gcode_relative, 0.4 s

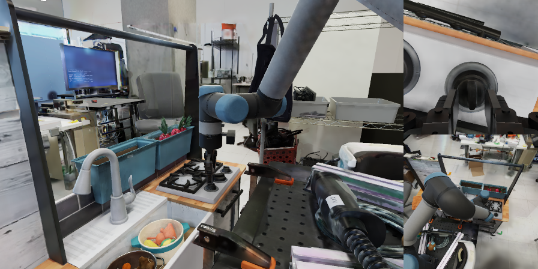R 587 -307 166, -1 0 -100, -31 95 1, 22. Camera 274 355 502, 45 -86 -25, -89 -46 0

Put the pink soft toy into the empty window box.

G91 G1 X3.5 Y17.9 Z40.0 A0.0 B0.0 C0.0 S41.5
